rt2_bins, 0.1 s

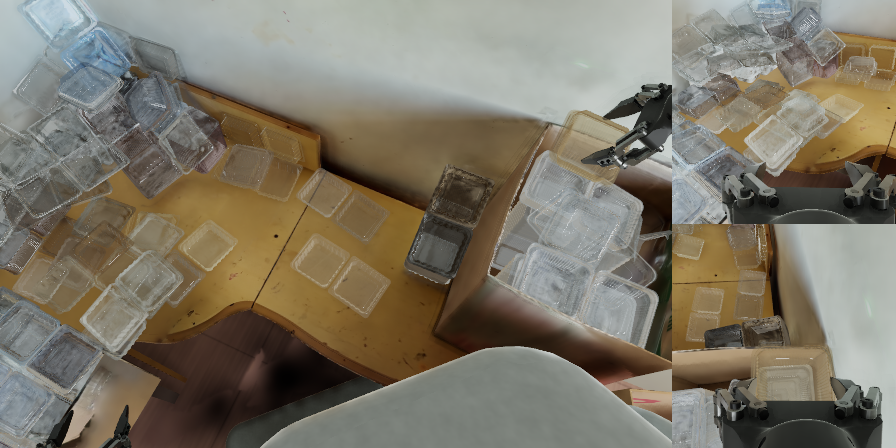R 366 -524 471, 40 18 -90, 61 -78 11, 84. L 302 327 221, 80 -23 -56, -27 -96 1, 89. Camera 99 -9 1080, 40 -15 -90, -35 -94 0

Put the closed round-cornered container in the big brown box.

0 128 126 123 127 128 128 19 128 128 128 128 128 128 0
